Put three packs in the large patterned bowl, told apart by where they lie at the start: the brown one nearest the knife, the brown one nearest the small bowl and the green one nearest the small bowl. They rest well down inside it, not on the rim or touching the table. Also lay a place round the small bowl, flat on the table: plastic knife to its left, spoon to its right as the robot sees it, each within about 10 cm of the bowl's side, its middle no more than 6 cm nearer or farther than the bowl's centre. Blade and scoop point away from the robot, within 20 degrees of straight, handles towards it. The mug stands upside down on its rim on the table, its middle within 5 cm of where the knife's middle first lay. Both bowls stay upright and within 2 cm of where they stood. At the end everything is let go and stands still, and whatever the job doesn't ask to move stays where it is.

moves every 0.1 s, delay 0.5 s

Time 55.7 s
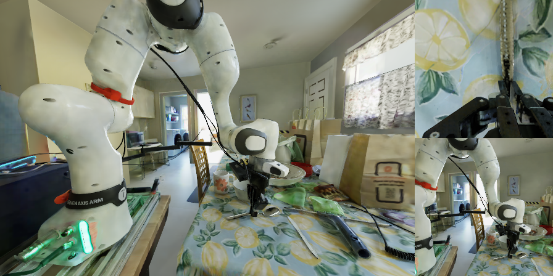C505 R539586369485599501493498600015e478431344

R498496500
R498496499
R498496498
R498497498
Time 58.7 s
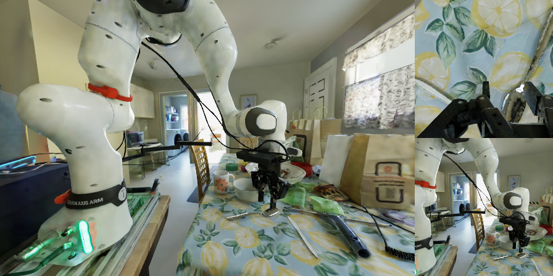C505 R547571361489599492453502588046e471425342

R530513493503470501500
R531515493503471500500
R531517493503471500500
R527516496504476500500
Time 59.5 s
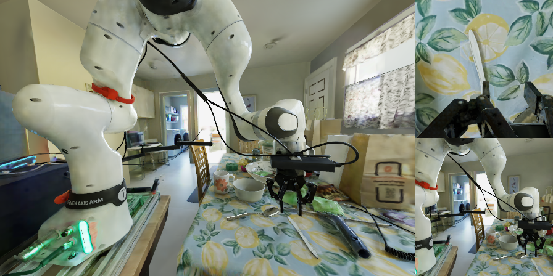C505 R561572350496599487406501535046e477430336

R512508509504497499500
R511508508504498499500
R511508507504498499500
R510508505503499499500
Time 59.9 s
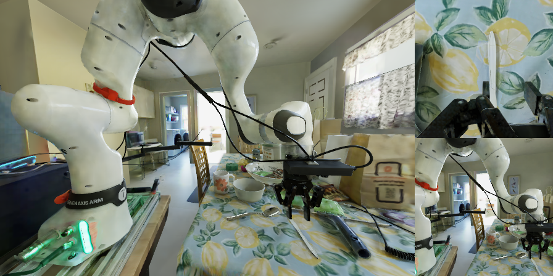C505 R566574346497599486401499515046e480433334

R508506504
R505504503
R502501502
hold
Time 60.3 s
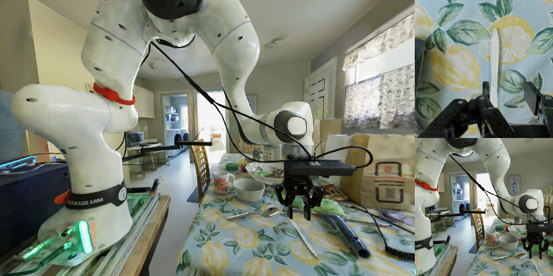C505 R567575347497599487401499513046e481434333

R499498500
R498498500
R498498500
R498498500
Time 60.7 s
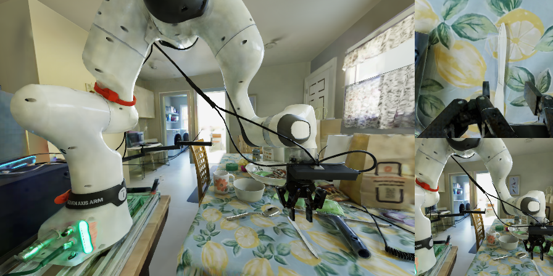C505 R569577348498599489401499512046e483436332

R498498499
R498498499
R498498499
R498498499
R498507497500500500487
R498516495500500500487
R498523494500500500489
R498529493
R500529494
R501527496
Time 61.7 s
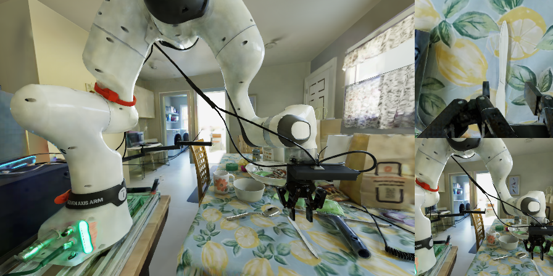C505 R569577349498599490401499512046e483436332

R502519498
R503513498
R505510499
R505509498
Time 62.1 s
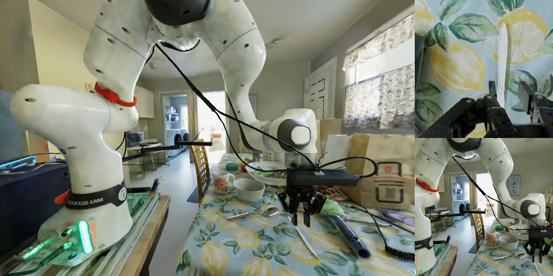C505 R568581347498600490401499512032e484438332

R505510498
R505512499
R505511499
R505510499
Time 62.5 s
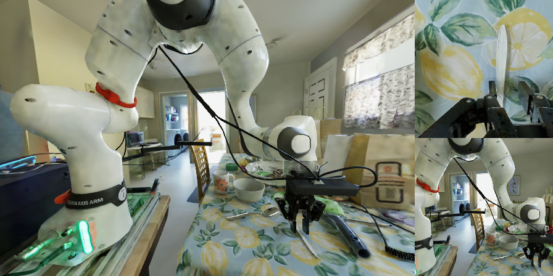C505 R567585347498600491401499511032e486440331

R505509499
R506508499
R506508499
R505507499
R504505500
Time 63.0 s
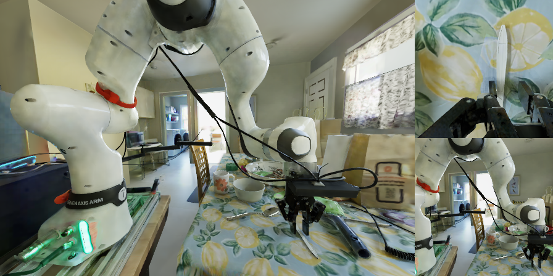C505 R567586347498600491401499511032e487440331

R502503500
R500502500
R499502500
R498502499
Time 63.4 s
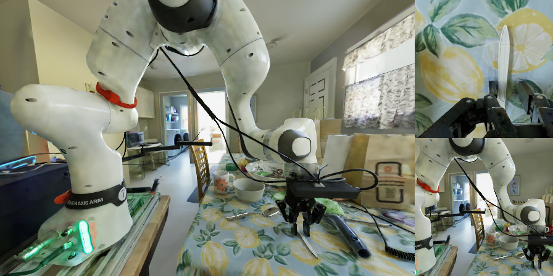C505 R568587347498600490401499511032e487441331

R498502499
R498502499
R498502499
R498502499
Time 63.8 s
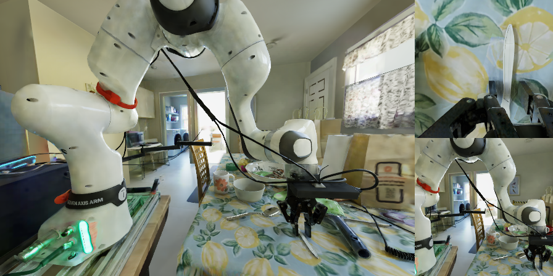C505 R569588347499599490401500512032e488442332

R498502499
R498502499
R498503499
R499504499
R499504499
R499504499
R499504499
R499504499
R499504499500500500468
R499504499500500500468
R498504500500500500471
R497501500500500500482
R497501500500500500491
R497501500500500500491
R497501500500500500491
R497501500
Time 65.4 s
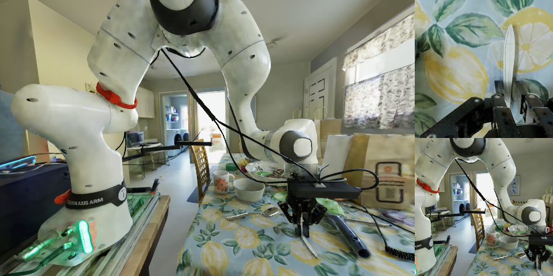C505 R569587346499599489401500512014e488442332

R497501500
R497501500
R497501500
R497501500
R497501500
R497501500
R497501500
R497501500
R497501500
R497501500
R497501500
R497501500
R497501500
R497501500
R497501500
R497501500
R497487501
R497472501
R496446502499505501491
R495421504498511503491
R490407513497519505491
R485403521496525506491
R476422542496529506491
R468443559496532507491
R461466575496533508491
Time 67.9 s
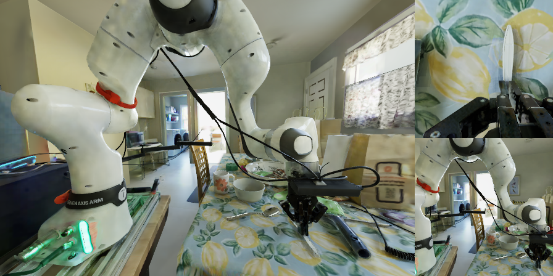C505 R570584346499599489401500514009e486440332

R459479583496533509491
R459485585496532509491
R462486585496532508491
R464487584496532508491
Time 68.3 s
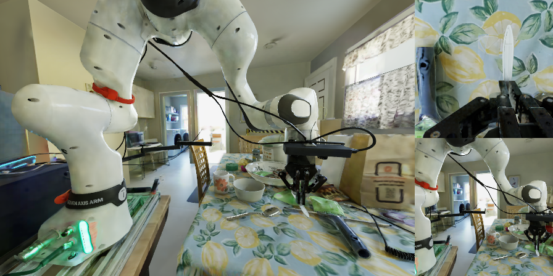C505 R568562352492599486408498538009e478431337

R465488584496533508491
R465488585496533509491
R465488586496533509491
R465487586497533509491
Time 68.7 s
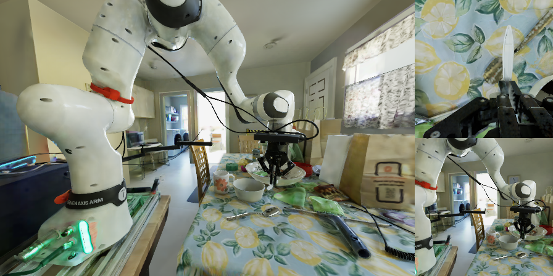C505 R559558373482597485422495563009e476429344

R465487587497532509491
R465486584497531510491
R465485583497530510491
R470487572497527509491
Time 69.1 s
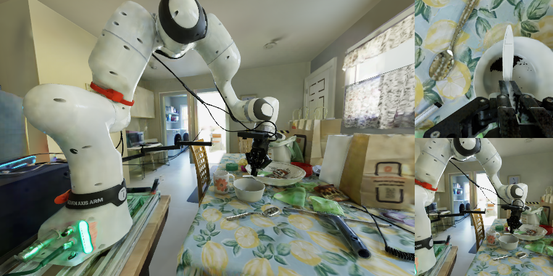C505 R547558400472595488451496587009e478433354

R474489562498523508491
R482500541499515507491
R489510525500508506491
R497517513501502504491
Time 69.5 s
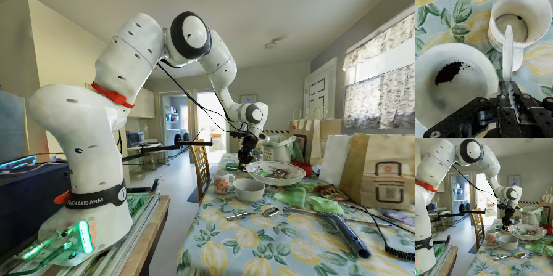C505 R538559425464593495482498598009e480437362

R503521509502499502491
R507521507502497499491
R510520506502494498491
R512515505502492493491
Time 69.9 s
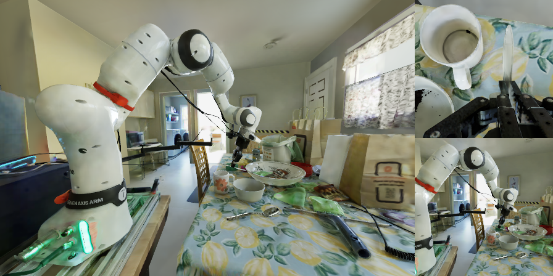C505 R532562441460591500503502600009e482442368

R514512505503490488491
R516510504503489484491
R515509502502488482491
R511507499502488483491
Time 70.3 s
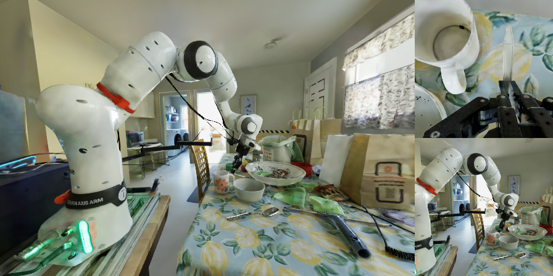C505 R532572441458591500505502600009e485448370

R507504498501489485491
R503500497501491489491
R502496496501493492491
R501494496501495493491
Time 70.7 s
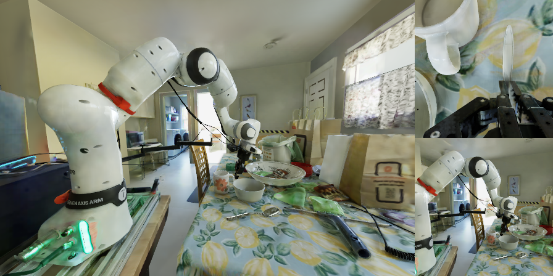C505 R538580442469595499498501600009e486451373

R500495496501496494491
R498494496501496496491
R497494496500497497491
R497494496500498498491
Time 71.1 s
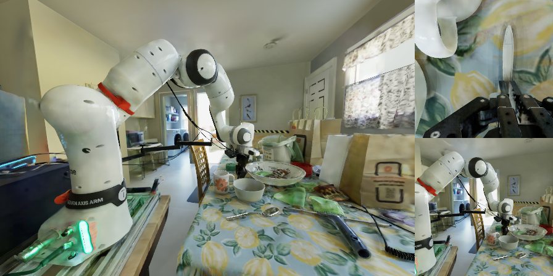C505 R542587442483599498490501599009e485451375

R497494496
R497494496500498498516
R497494496500498498516
R497494496500498499516
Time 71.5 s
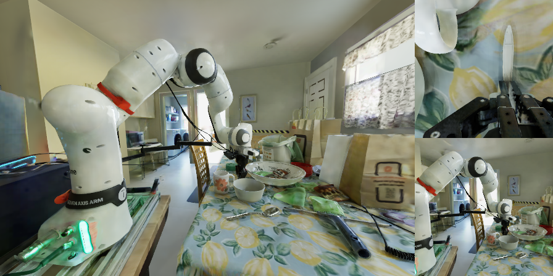C505 R543587442488599498488500599009e484451375

R495494497500498499506
R500500500500500500500
hold
hold
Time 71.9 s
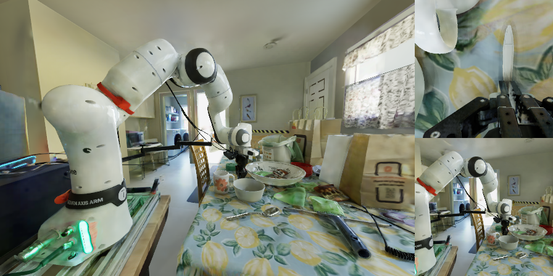C505 R543587442488599498487500599009e484450375

hold
R500498500
R500497500
R500497500
R500497500
R500497500
R500497500
R500497500
R500497500
R500497500
R500497500
R500497500
R500497500
R499497501
R499497501
R499497501
R499497501
R499497501
R499485501
R499473502
R497463501500500505500
R493457499499500511500
R490453496498500518500
R490453493499499523500
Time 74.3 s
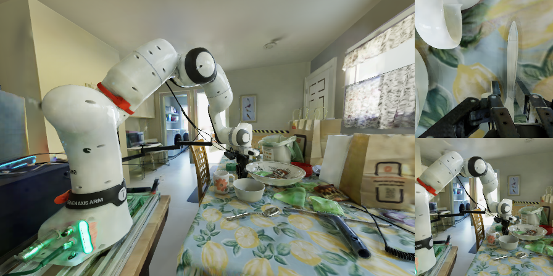C505 R544587441489599498487501599025e484450375

R491459489500498525520
R492466486500498525520
R492473480501499526518
R490477476501499528508
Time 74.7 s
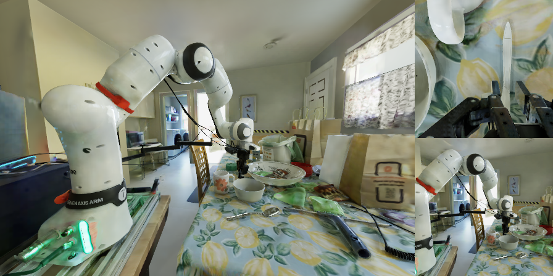C505 R544579441485599496489502599025e483447374

R492483480501499525500
R494488485502499521500
R497494496503499514500
R498498503503499508500
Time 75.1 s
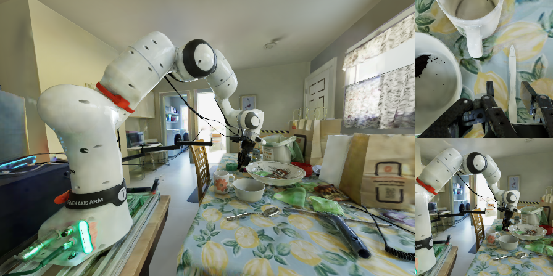C505 R541565436464593493489503599041e485447370

R498500507503499505500
R497499507503499504500
R497498505503499503500
R497498504503499503500
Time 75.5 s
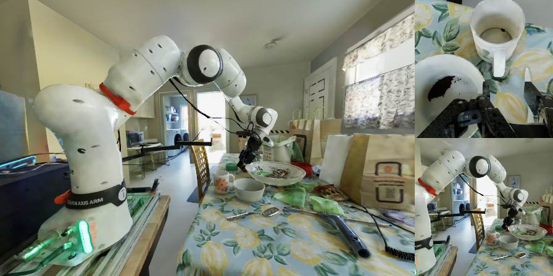C505 R539559427445583491488503599045e489452368

R498499503502500503500
hold
hold
hold
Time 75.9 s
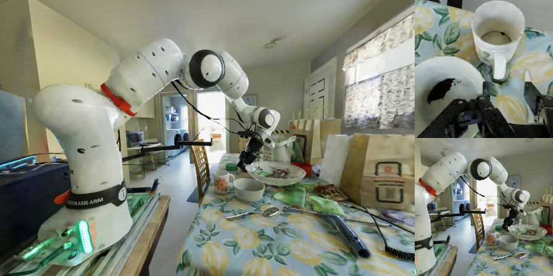C505 R539559427442581491488502599045e491455368

hold
hold
hold
hold
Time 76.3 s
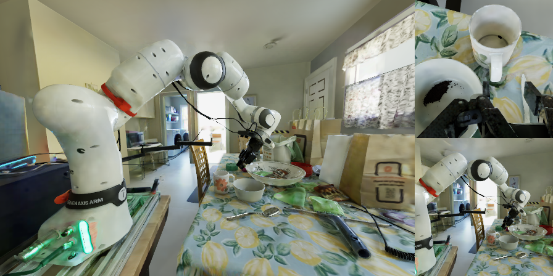C505 R539558428440580492488500599045e491456368

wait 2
R491507497500498495488
R483516494501496491488
R477525493501496491491
R472529489500496493500
R476525487499497495500
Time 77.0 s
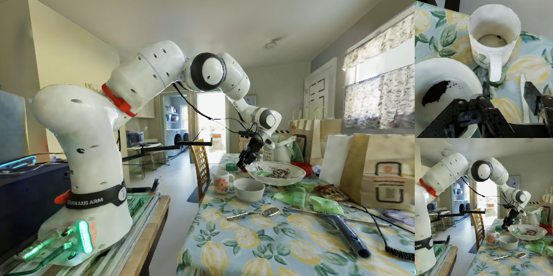C505 R539559428439579493488500599045e491457368

R482521487499497495500
R487517488499498495500
R490514489499498495500
R489516489499498495500
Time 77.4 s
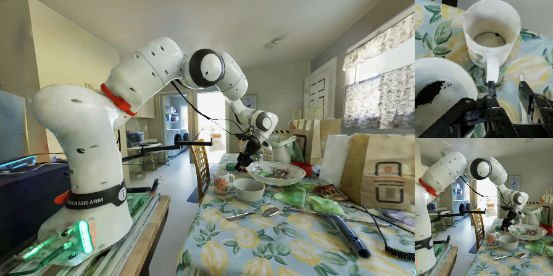C505 R535563429442581494487498599033e490454368

R489517490499498496500
R493513491499498496500
R497507492499498496500
R501504493499498495500
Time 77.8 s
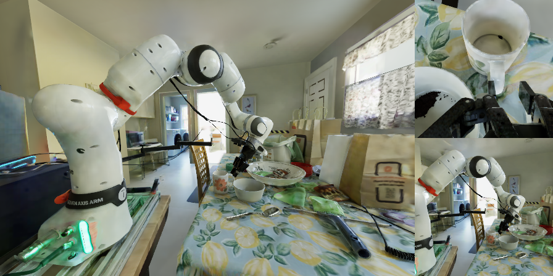C505 R530569428443582493486498599034e489452367

R502503493499498495500
R502503493499498495466
R502502493499498495466
R501501494499499496469
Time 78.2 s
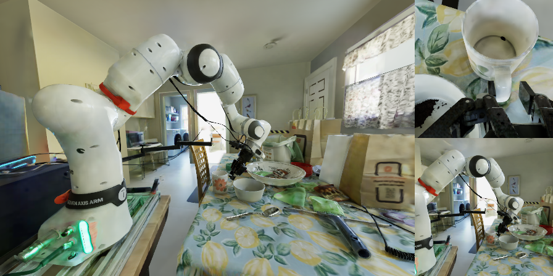C505 R527573427442581493486499599034e489452367

R500500495500499497480
R500500495500499498482
R500501495499499499482
R501501496499500500482
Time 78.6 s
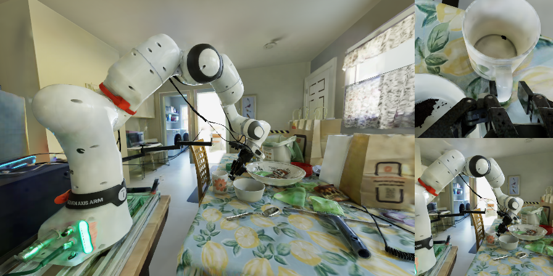C505 R527574427444582492485499599026e489451367

hold
hold
hold
hold
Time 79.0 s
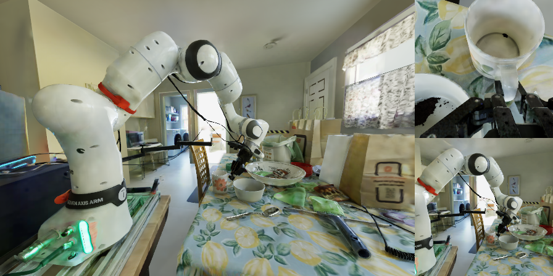C505 R527574426446584492484500599019e488449367

hold
hold
hold
hold
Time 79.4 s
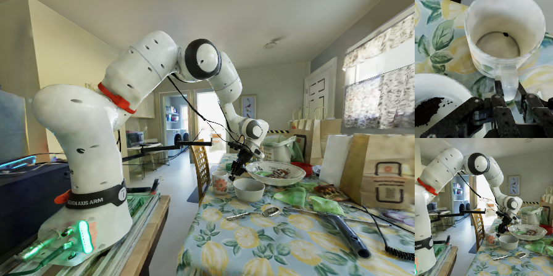C505 R527574425446584491484500599019e488449367

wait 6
R499499502
R499499503
R499499503
R500486501
R500473500
R500465498500501499490
R499460497499503498490
R498453496494509491490
R497447494489515486490
R496438489483521480490
R497432484480523475490
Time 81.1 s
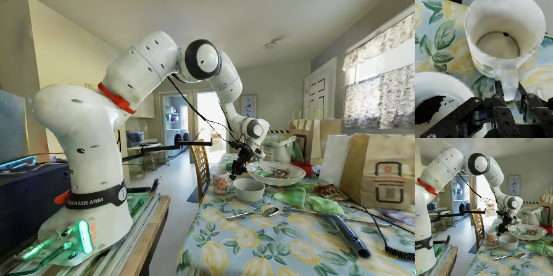C505 R528573425446584491484501599019e488449367

R502436473478525472490
R506443464477525470490
R513460451478526470490
R518474443478526470490
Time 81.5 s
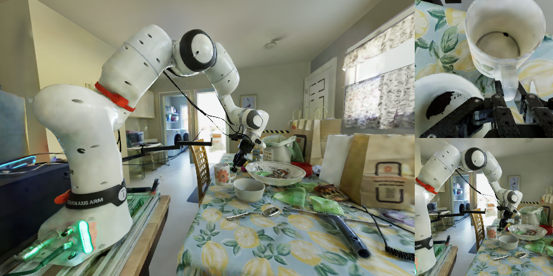C505 R531561426452587490493507599019e482442366

R524489435479526470490
R528498432479525470490
R530502431480524470490
R531502432480524470490
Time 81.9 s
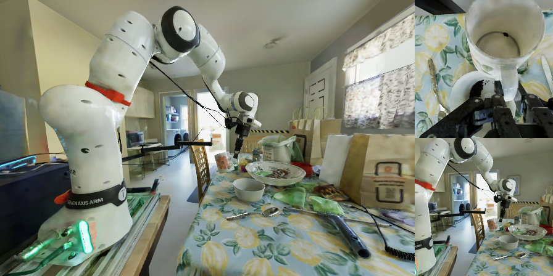C505 R534542421471593479520528594019e470430365

R531501434481523470490
R531500436481523470490
R531500437481523470490
R532502438480522471490
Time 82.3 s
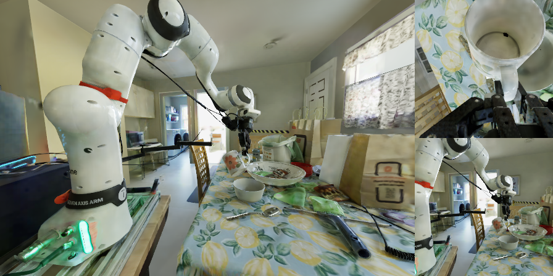C505 R541537405487592463549538578019e463424363

R532503438479523472490
R532502438478523473490
R530504448480521476490
R528507458482518478490
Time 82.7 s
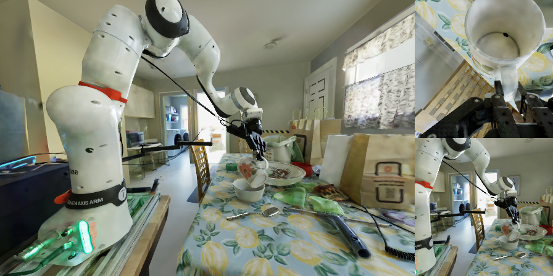C505 R552537384500583444578535553019e463424363

R523518471487511485490
R519528480491506490490
R513539488495502495490
R510546493497500497490
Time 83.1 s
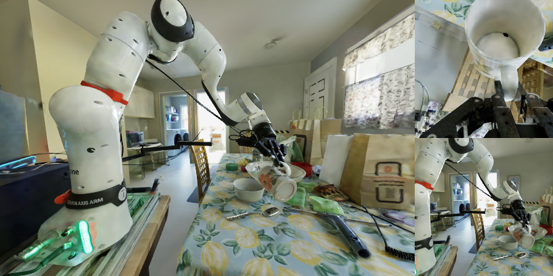C505 R562538361506567426597515521019e468428365

R509547497
R510546498500497499490
R509538498501497499490
R509531498501497499490
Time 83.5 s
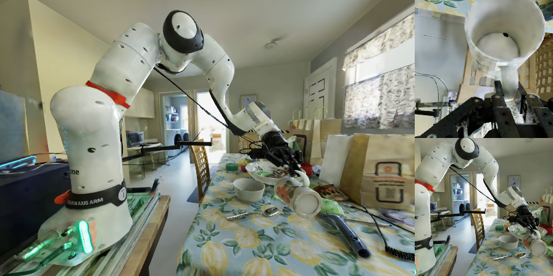C505 R568543351504556417600502506019e475436369

R508525499501497499490
R508522499502497499490
R507516499502497499490
R506512499502497499490
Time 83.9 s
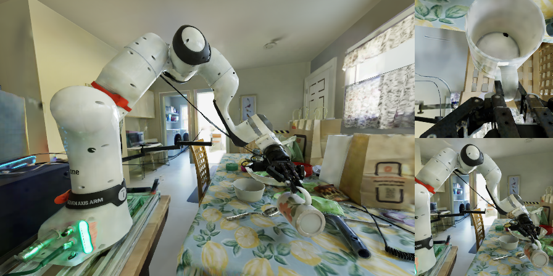C505 R568556350503554416600502504019e480443372

R506508499502497499522
R505508500502497500522
R504508500502497500522
R503509500502497500513
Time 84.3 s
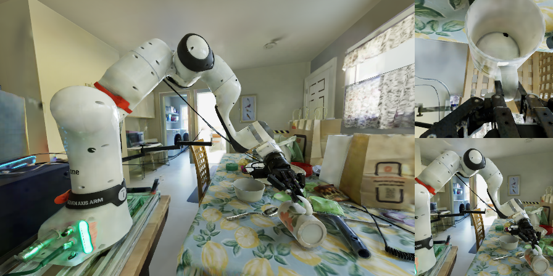C505 R569562349503553415600501504019e483447374

R501510500503498500500
R499510500503498500500
R498507500
R496504500
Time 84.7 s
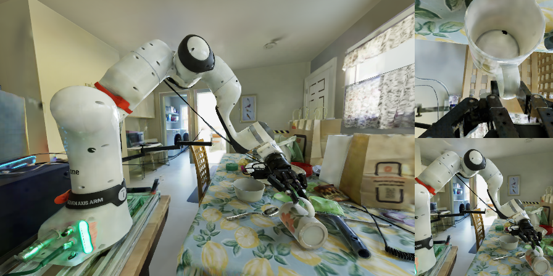C505 R570562349504553415600501505027e483448374

R496501501
R497499501
R498497501
R499497500
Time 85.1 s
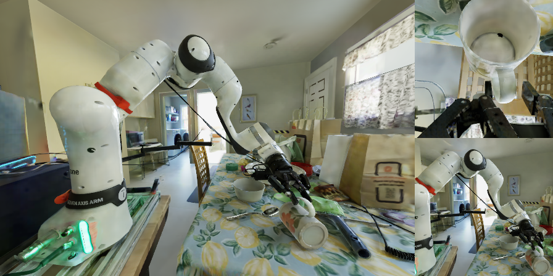C505 R571563349505554416600500507041e484448373

R499496500
R499497500
R499498500
hold
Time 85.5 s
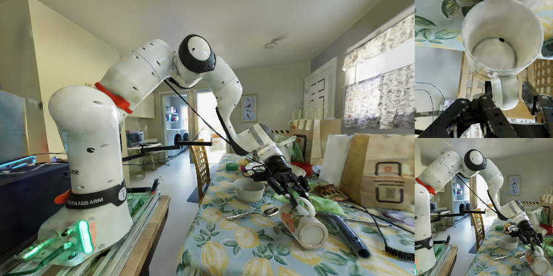C505 R571565349506555416600500507041e484448373

hold
hold
R501500497507500501540
R501498495514500501540
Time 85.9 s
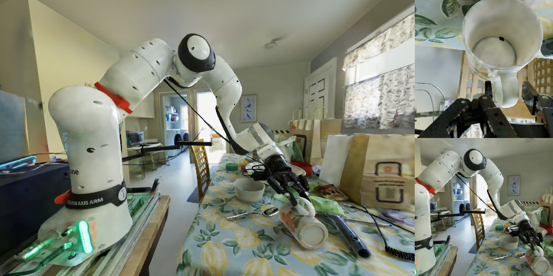C505 R571565349506555417600500507041e484448373

R501496490526501503540
R499493486536501504535
R497491483544501505525
R495490482547500505516
